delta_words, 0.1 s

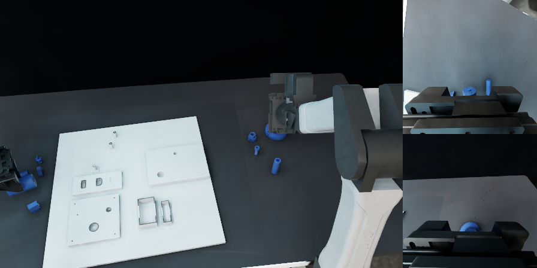R 210 680 608, -3 66 75, 100 1 4, 30. L -417 651 410, -10 99 -6, -46 1 89, 29. Camera 707, 0 76 65, 100 0 0

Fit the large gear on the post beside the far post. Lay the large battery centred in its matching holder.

R right 0 close 29 L right 35 up 43 near 7 cw 7 tipleft 1 close 29
